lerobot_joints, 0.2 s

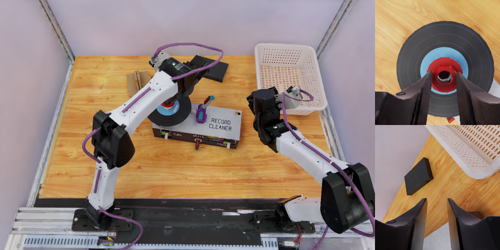R joints 22 75 44 6 37 64, 396 -227 197, 89 -28 -35, -45 -55 -70, 27. L joints -40 120 121 -79 -44 -73, 391 98 207, 56 44 -71, 61 -79 0, 32. Camera -171 17 974, 50 1 -87, 1 -100 0
{"right_j1.pos": 22.4, "right_j2.pos": 75.1, "right_j3.pos": 44.1, "right_j4.pos": 5.9, "right_j5.pos": 36.6, "right_j6.pos": 64.4, "right_grip.pos": 32, "left_j1.pos": -40.3, "left_j2.pos": 119.9, "left_j3.pos": 121.0, "left_j4.pos": -78.8, "left_j5.pos": -43.9, "left_j6.pos": -72.8, "left_grip.pos": 38}

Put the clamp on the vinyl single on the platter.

{"right_j1.pos": 22.4, "right_j2.pos": 75.1, "right_j3.pos": 44.1, "right_j4.pos": 5.9, "right_j5.pos": 36.6, "right_j6.pos": 64.4, "right_grip.pos": 33, "left_j1.pos": -39.9, "left_j2.pos": 118.5, "left_j3.pos": 117.2, "left_j4.pos": -75.9, "left_j5.pos": -42.3, "left_j6.pos": -72.0, "left_grip.pos": 0}
